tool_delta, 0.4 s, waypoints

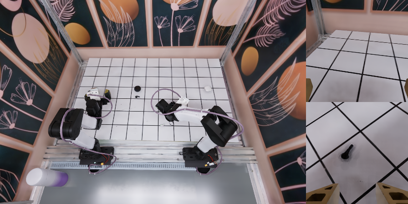R 146 879 460, 39 66 64, 78 14 -61, 36. L -371 829 550, -16 15 98, 99 -1 16, 93. Camera 947, -2 87 49, 100 2 0

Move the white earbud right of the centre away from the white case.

R467511475475491507499
